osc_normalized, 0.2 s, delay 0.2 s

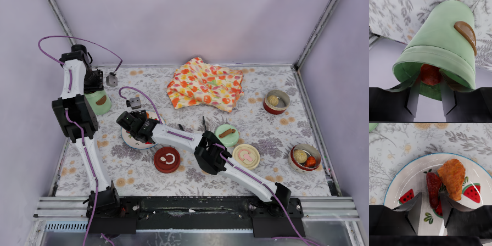R 364 247 29, 76 26 -60, 30 -95 -4, 36. L 499 472 133, 29 7 -95, -95 -11 -30, 33. Camera -176 19 937, 52 2 -86, 0 -100 -2

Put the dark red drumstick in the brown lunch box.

[0.000, 0.000, 0.000, 0.000, 0.000, 0.000, 0.17, 0.002, 0.000, 0.008, 0.000, 0.000, 0.000, -0.10]
